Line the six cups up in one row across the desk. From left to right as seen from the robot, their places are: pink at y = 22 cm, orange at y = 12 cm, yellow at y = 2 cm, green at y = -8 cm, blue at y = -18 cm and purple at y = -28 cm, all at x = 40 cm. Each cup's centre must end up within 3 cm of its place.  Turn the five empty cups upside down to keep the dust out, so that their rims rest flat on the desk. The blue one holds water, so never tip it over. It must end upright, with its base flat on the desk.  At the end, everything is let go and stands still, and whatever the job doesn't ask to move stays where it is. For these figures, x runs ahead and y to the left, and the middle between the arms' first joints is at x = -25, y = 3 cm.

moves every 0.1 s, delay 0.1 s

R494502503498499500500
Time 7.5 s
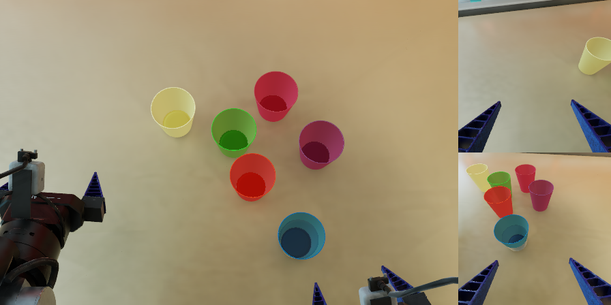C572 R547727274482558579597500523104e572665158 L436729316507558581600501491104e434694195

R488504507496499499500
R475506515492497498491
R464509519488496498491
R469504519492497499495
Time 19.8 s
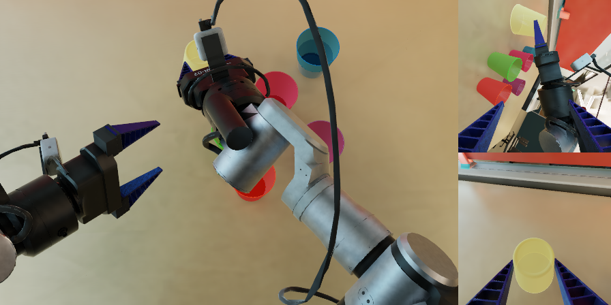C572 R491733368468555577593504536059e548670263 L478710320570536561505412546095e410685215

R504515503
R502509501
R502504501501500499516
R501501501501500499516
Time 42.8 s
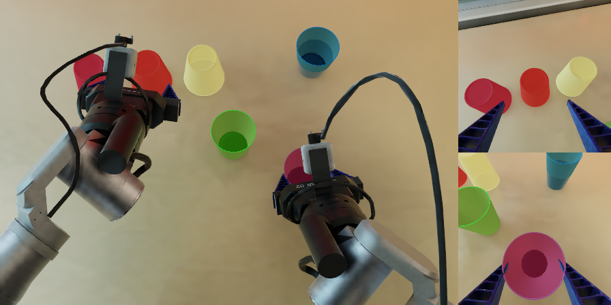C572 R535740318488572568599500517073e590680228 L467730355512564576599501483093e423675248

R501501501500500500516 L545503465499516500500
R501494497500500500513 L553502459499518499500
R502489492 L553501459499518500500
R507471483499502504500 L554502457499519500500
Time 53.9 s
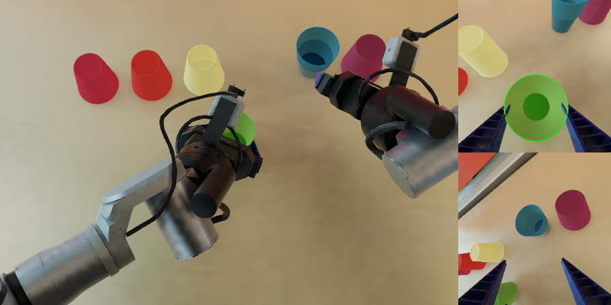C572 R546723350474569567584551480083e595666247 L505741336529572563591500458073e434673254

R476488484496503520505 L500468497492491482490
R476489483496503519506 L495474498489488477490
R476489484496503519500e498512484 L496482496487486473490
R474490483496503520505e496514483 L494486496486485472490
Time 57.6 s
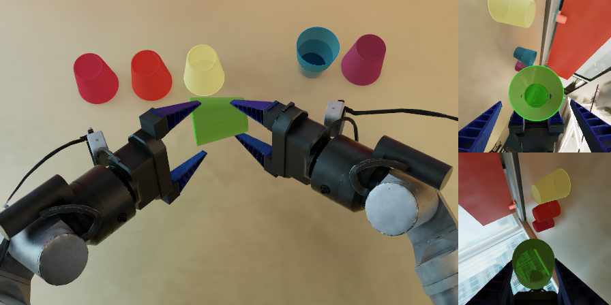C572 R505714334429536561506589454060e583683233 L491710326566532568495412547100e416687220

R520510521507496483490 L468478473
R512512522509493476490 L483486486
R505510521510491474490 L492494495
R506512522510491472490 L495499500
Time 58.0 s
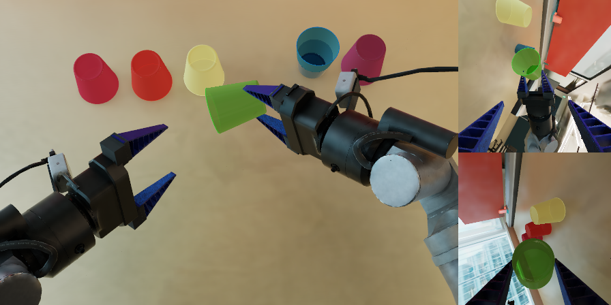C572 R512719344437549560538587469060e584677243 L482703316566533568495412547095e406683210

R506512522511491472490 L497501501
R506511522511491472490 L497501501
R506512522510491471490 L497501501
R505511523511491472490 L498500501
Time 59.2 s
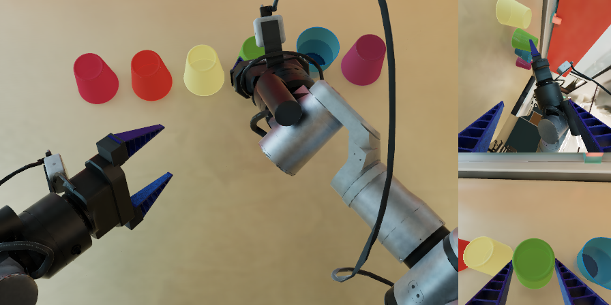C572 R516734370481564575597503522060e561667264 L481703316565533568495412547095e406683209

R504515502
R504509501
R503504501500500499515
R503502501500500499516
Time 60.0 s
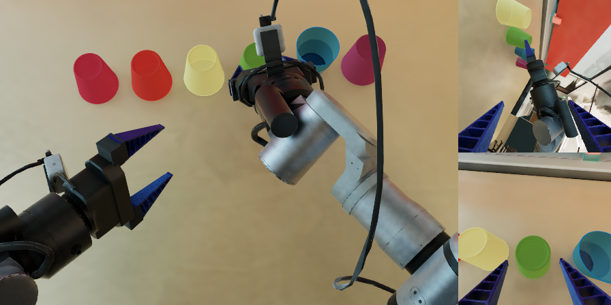C572 R518732363483565574598500522085e567669261 L481703316565533568495412547095e406683209

R505463469501499500509
R501477482
R504491492
R504498499
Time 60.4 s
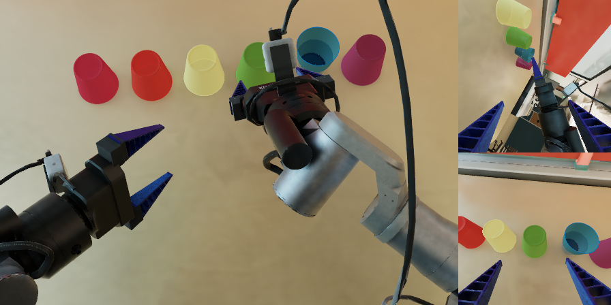C572 R519721353482564575597500524094e578670257 L481703316565533568495412547095e406683209

R504500501
R504500501
R504500501
R504500501
R503501500
hold
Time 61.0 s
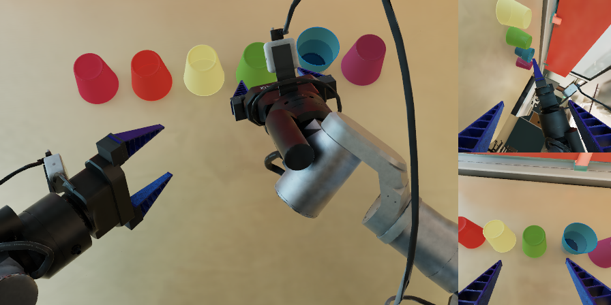C572 R520721354482564575597500523094e578670257 L481703316565533568495412547095e406683209

hold
hold
hold
hold
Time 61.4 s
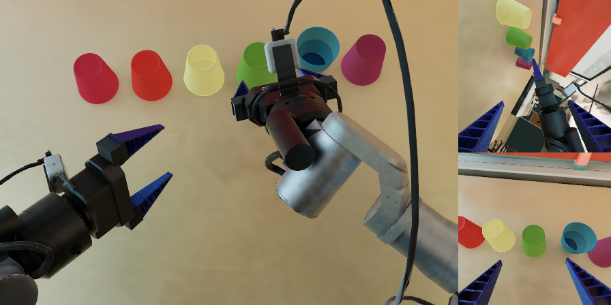C572 R520721354482564575597500523094e578670257 L481703316565533568495412547095e406683209

hold
hold
hold
hold
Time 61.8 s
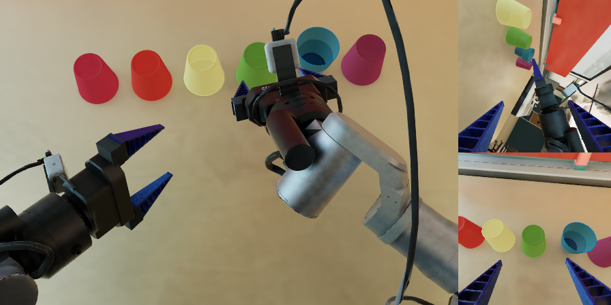C572 R520721354482564575597500523094e578670257 L481703316565533568495412547095e406683209

hold
hold
hold
hold
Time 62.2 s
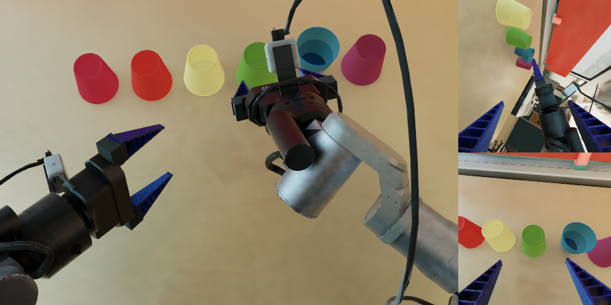C572 R520721354482564575597500523094e578670257 L481703316565533568495412547095e406683209

done
